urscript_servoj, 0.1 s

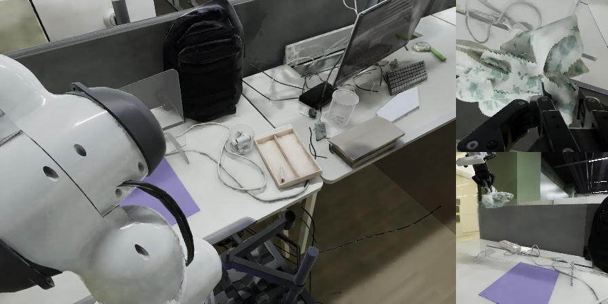R joints 9 -10 12 -125 -5 144 5, 581 218 453, 47 9 -88, -31 95 -7, 26. Camera -211 -25 981, 58 -33 -75, -50 -87 0
servoj([0.1657, -0.1695, 0.2047, -2.1745, -0.0895, 2.5183, 0.0937])
rq_move(180)

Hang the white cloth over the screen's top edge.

servoj([0.1587, -0.1793, 0.2046, -2.2153, -0.0926, 2.5705, 0.1231])
rq_move(255)
